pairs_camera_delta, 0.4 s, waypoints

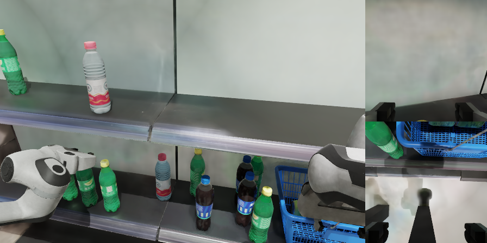R 361 247 546, 0 90 44, 98 9 -19, 78. L -385 121 917, 33 -4 94, 93 19 -32, 62. Camera 774, 0 -89 -45

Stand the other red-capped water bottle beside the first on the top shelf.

L: position x=+152 y=-15 z=-1 rotation rx=+3.7 ry=+10.0 rz=+3.8
